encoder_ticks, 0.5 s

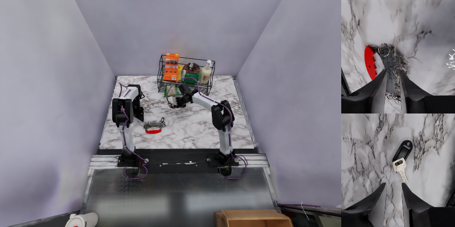R joints 32 122 95 -35 -23 -69, 409 -6 57, 14 56 -82, 94 19 29, 21. L joints -3 122 94 -90 -2 -101, 290 264 56, -48 7 -87, 87 13 -47, 17. Camera -162 59 956, 49 -1 -87, -1 -100 1
2414,3436,3125,1645,1788,1267,21,2015,3439,3113,1027,2025,904,17

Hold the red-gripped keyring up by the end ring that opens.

2421,3459,3130,1669,1791,1276,20,2014,3429,3069,1066,2024,905,17
